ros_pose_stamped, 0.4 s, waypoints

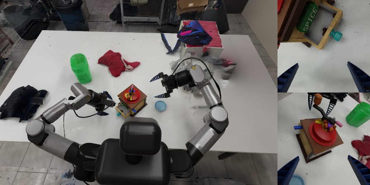R 458 -102 213, -2 82 -57, 85 31 42, 101. L 379 205 90, 21 -38 -90, -95 14 -28, 101. Camera -130 -32 1051, 55 3 -83, 5 -100 0
right_pose: {position: {x: 0.4577, y: -0.1024, z: 0.2133}, orientation: {x: -0.427, y: -0.775, z: -0.402, w: 0.236}}
right_gripper: {position: 0.1009}
left_pose: {position: {x: 0.3791, y: 0.2052, z: 0.0902}, orientation: {x: 0.618, y: -0.754, z: 0.219, w: 0.041}}
left_gripper: {position: 0.1008}

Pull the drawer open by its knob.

finished: true
